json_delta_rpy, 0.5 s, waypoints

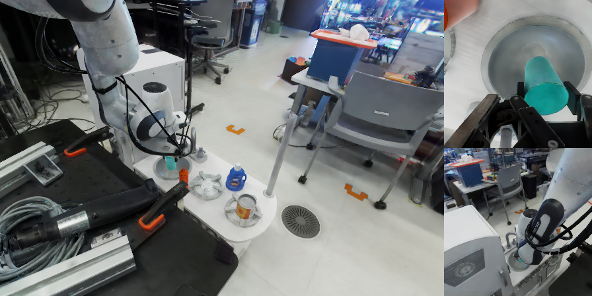R 605 231 60, 20 10 -97, -45 90 0, 49. Camera 166 -335 675, 64 46 -61, 64 -76 10

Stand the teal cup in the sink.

{"arm": {"position": {"x": 6.8, "y": 0.6, "z": -45.9}, "rotation": {"roll": 0.6, "pitch": -0.5, "yaw": -0.6}, "grip": 0.10}}
